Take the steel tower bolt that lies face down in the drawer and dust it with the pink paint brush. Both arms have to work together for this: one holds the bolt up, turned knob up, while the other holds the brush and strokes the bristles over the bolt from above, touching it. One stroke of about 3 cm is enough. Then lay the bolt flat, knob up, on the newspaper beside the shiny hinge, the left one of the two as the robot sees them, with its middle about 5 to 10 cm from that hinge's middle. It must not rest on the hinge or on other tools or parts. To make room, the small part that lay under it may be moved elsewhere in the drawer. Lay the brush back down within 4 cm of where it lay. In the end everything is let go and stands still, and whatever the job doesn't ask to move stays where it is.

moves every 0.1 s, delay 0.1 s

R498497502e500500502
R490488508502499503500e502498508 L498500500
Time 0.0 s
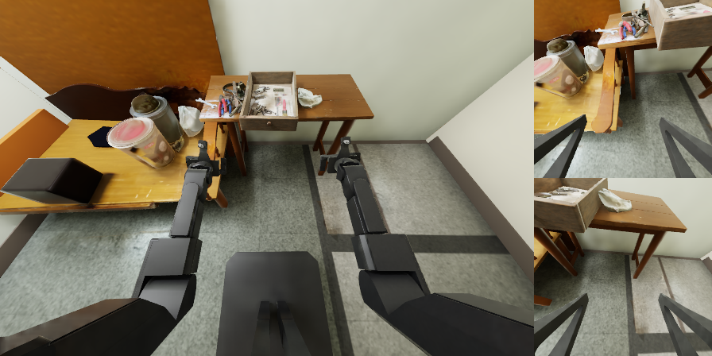C559 R575626355506552585599488501099e584604239 L441627351488553584599515504099e438604233

R481477516505498505500e504496517 L498500500
R467465525506496508500e506494528
R461452531507496509500e510490537
R454444532508494510500e512486543
R446444528507492511500e512483546
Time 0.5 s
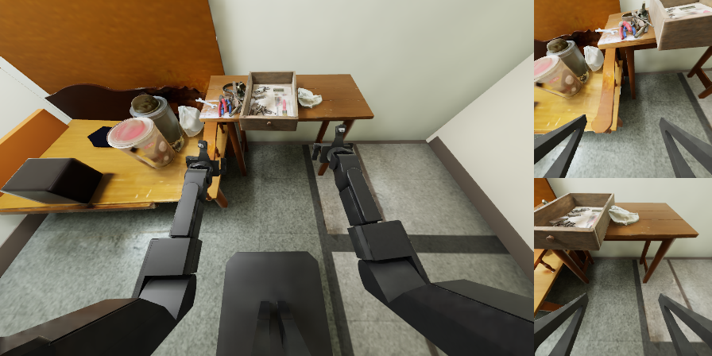C559 R562615364498548587600501502099e586602248 L441627351488553584599515504099e438604233

R442447521504491510500e512479548
R438452514501490510500e512474550
R437456507498489509500e512469551
R440465499495488506500e512465551
R445475491492488504500e511462548
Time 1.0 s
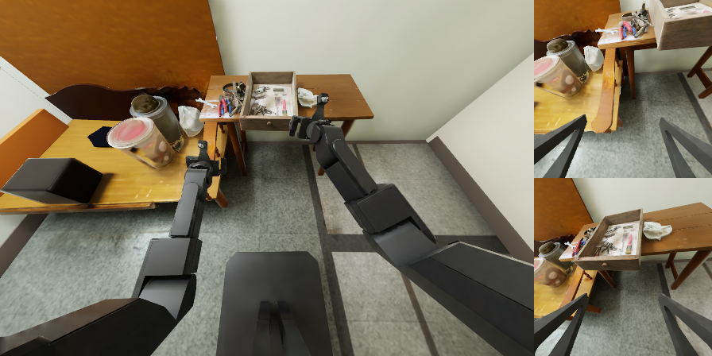C559 R534595371477548585596523513099e590590272 L442627351488553584599515504099e438604233

R453487483488489501500e511459545
R463498477485491497500e510456542
R475506473484492493500e509455538
R487513470483494491500e509455533
R501518469483497489500e508456528
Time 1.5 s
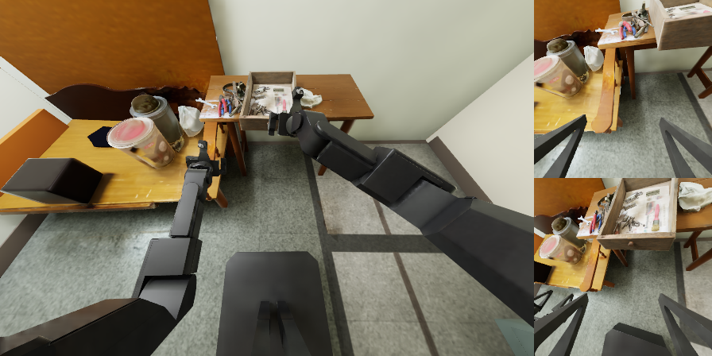C559 R515595361468569565595527518099e593571293 L442627351488553584599515504099e438604233

R512520469483498487500e508458524
R521519470484500486500e507461520
R527516473486502486500e506464516
R528513475488502487500e505469512
R526509479490502489500e504475509
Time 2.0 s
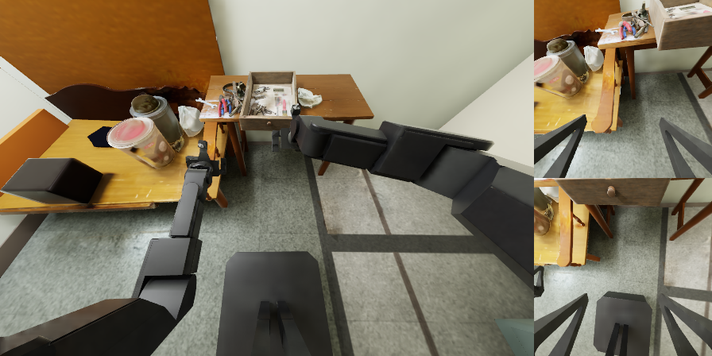C559 R524605346487590541599510509099e596553303 L441627351488553584599515504099e438604233

R521507484492502491500e503481506
R514503490496501495500e502488503
R506500494e502494501
R504499497
R502499498
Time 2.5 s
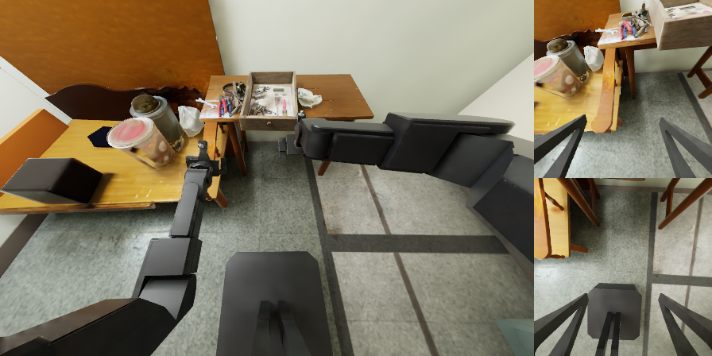C559 R530608341497594534600501506099e596546306 L441627351488553584599515504099e438604233

R502499498
R502499498
R502499498
R501499498
hold
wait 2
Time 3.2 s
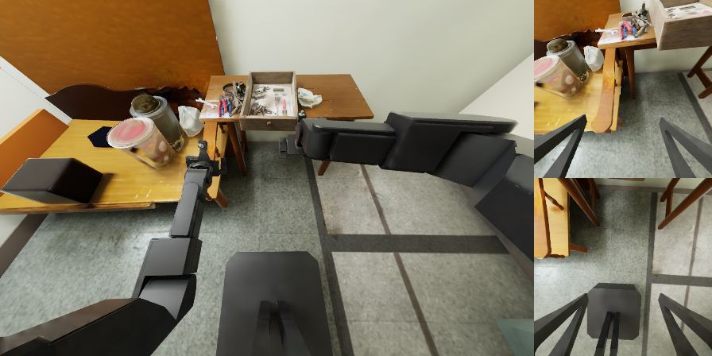C559 R531608341497594534600500506099e597546306 L441627351488553584599515504099e438604234

L502497502e499499502
L510489508501501498500e495497510
L521477517501502497500e490494522
L532462526502504497500e485490535
L540452529503505496500e481485543
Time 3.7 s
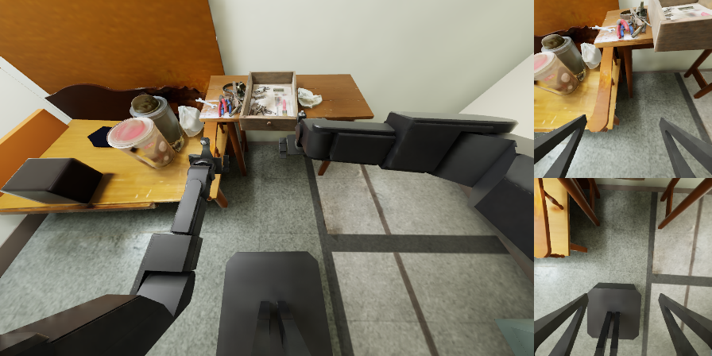C559 R531608341497594534600500506099e597546306 L448623355491555583599510504099e435602241

L547454523500506495500e479480547
L550460514496508495500e478476549
L550467505493509497500e479472549
L545475497490508498500e479468548
L539486488487508500500e480465544
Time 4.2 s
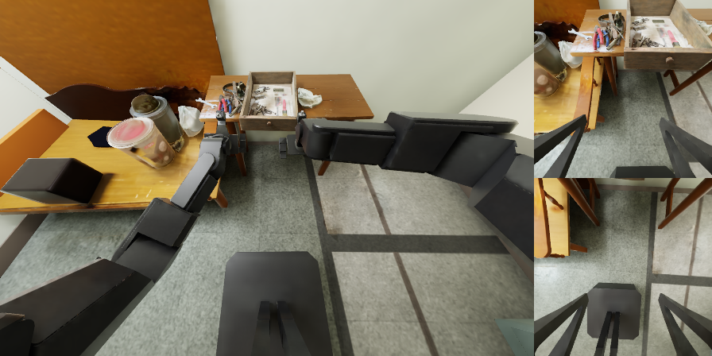C559 R531608341497594534600500506099e597546306 L468609361504564576600498496099e426592260

L529494480486507502500e481465539
L519501475484505503500e483466533
L510505474485504505500e486468528
L504505477487503505500e489473522
L500504480490502504500e491479515
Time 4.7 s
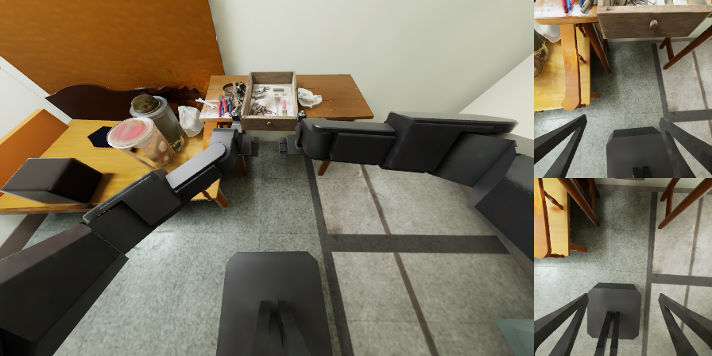C559 R531608341497594534600500506099e597546306 L479610349507584553600497491099e418577277

L499501488495501503500e494487509
L500499495e497493504
L500498500
L499498500
L499497500
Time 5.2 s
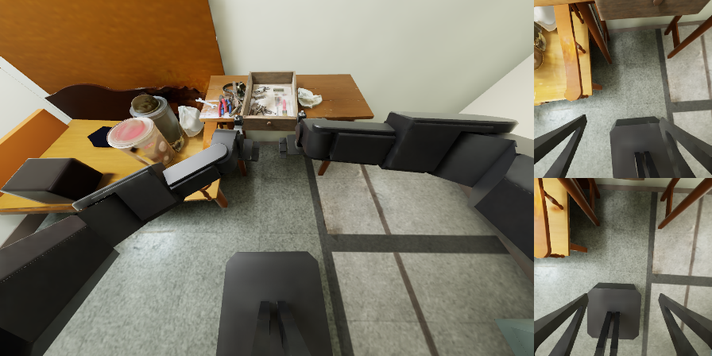C559 R531608341497594534600500506099e597546306 L479612345505588547600500490099e416573281

L499497501
L500497501
L500498501
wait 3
B505501500
B510501500
B515501499
B519502498
